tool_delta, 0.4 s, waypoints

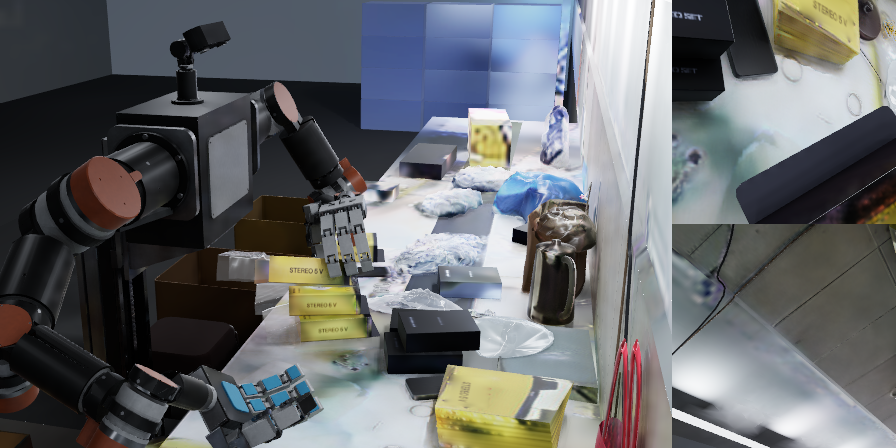R -52 666 1216, 87 -47 12, 3 -19 -98, 140, tips -102 -35 149, -164 -201 127, -133 -216 126, -105 -236 123. L -2 662 1778, 19 95 -24, 43 -30 -85, 113, tips -103 40 146, -146 188 137, -109 192 140, -71 192 139. Camera 908, 0 30 95, 100 0 0

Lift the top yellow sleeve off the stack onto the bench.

R500500500500500500502t501500500i501501501m500500500r500500500 L460484494498489474497t500500500i500500500m500500500r500500500
